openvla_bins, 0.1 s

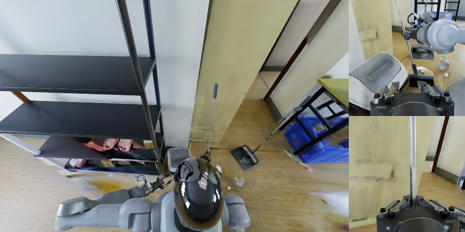R 321 322 1213, 51 -50 70, 86 24 -45, 13. L -26 497 1058, 78 -11 62, 53 64 -55, 38. Camera 1491, -1 -65 -76

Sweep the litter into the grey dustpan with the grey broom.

140 126 129 128 131 127 0 128 128 128 128 128 128 102
